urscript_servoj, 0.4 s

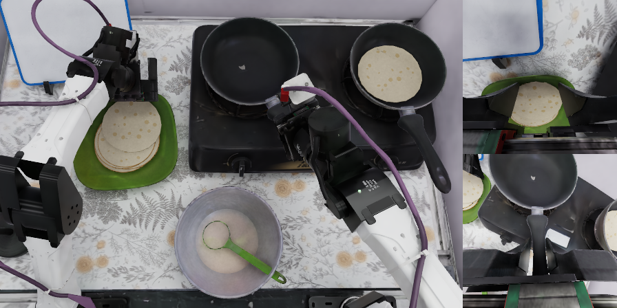R joints 25 83 67 -21 4 -6, 379 -146 201, 75 27 -60, 43 -89 14, 30. L joints -11 135 115 -46 -5 -11, 518 216 41, 41 0 -91, 2 -100 1, 92. Camera 145 -3 852, 26 -3 -96, -1 -100 3
servoj([0.4310, 1.4403, 1.1662, -0.3718, 0.0653, -0.1080]) # right
rq_move(173) # right
servoj([-0.1925, 2.3649, 2.0072, -0.7967, -0.0818, -0.1860]) # left
rq_move(0) # left

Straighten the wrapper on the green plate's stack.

rq_move(255) # right
servoj([-0.1847, 2.3061, 1.8594, -0.7217, -0.0932, -0.2028]) # left
